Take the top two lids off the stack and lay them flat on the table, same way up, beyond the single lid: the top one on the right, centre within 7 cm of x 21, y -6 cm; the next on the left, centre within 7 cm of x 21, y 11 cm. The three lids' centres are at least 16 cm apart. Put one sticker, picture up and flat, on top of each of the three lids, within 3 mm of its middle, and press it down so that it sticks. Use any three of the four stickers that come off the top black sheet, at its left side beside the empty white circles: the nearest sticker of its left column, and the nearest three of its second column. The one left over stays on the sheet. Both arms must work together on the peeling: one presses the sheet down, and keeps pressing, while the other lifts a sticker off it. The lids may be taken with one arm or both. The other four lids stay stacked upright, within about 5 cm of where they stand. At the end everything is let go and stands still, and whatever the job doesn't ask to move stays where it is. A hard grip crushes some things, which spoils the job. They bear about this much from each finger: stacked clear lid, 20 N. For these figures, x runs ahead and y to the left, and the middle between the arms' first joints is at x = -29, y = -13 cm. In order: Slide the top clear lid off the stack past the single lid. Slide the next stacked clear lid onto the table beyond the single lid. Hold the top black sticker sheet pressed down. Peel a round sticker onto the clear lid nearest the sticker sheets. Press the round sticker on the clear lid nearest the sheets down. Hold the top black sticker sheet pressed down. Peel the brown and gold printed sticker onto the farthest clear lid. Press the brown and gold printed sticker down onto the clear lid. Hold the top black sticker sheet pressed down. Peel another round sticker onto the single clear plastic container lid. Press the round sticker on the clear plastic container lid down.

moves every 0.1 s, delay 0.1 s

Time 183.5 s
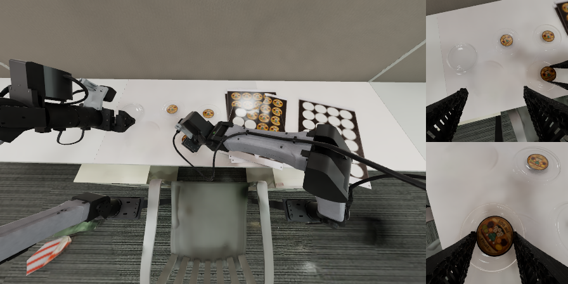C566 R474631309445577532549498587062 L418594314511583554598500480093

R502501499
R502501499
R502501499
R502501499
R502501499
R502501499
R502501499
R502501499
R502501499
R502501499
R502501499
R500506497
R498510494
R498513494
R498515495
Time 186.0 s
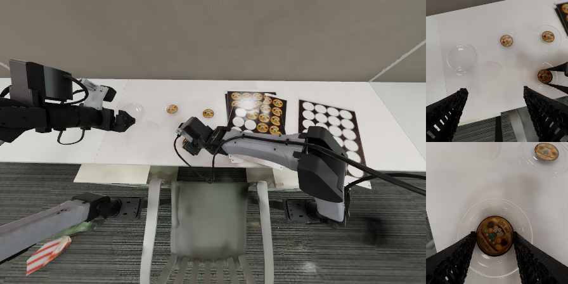C566 R474636307446578531548498588062 L418594314511583554598500480093

hold
hold
hold
hold
hold
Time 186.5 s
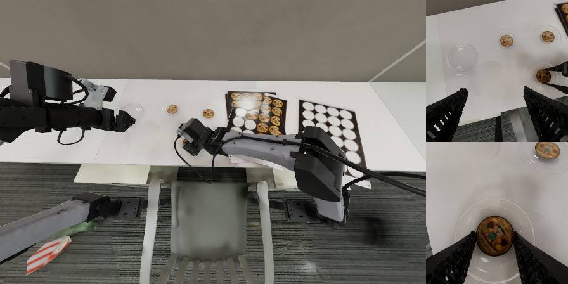C566 R473637308446578532549498587062 L418594314511583554598500480093

R500499500500500500516
R500499500500500500516
R500499500500500500510
hold
hold
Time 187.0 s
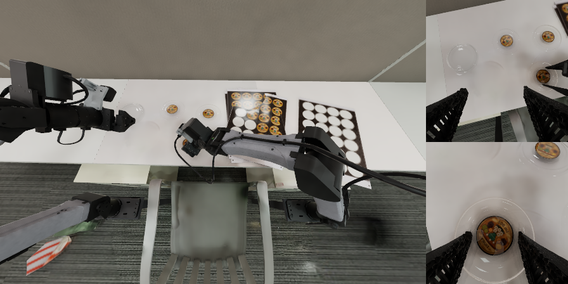C566 R473637308446578532549498587077 L418594314511583554598500480093

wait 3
R500494500
R500489500
R500485500
R500481500
R500481500
R499480500
R499480501
R498480501
R498480501
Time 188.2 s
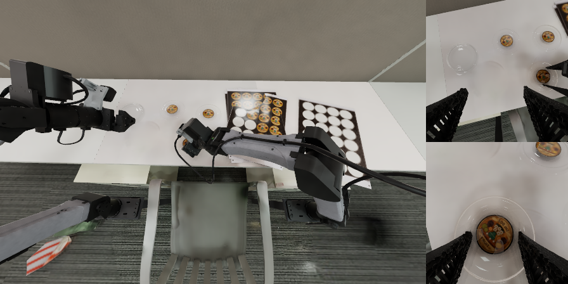C566 R474638307447579531549498587077 L418594314511583554598500480093

R498481501
R499484501
R499486500
R498487501
R498490501
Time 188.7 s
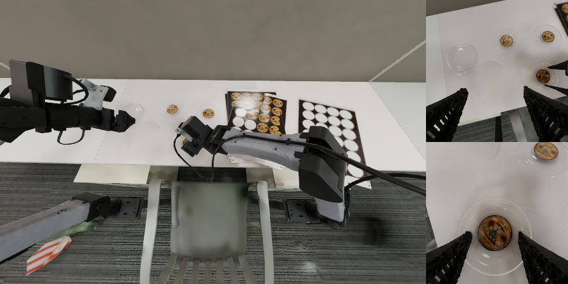C566 R474635307447579531549498587077 L418594314511583554598500480093

R498495501
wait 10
R500502500
hold
R500502500
hold
R500502501500500500478
